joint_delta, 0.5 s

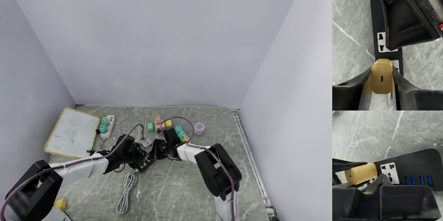R joints 31 117 66 4 -34 30, 340 21 46, 21 77 -60, 33 -64 -70, 0. L joints -34 96 50 -2 10 11, 318 61 57, 45 -52 -73, -75 -66 1, 28. Camera -61 -64 864, 67 0 -74, 1 -100 1

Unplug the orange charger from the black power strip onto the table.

R504512489468525498500 L521357583301466432472
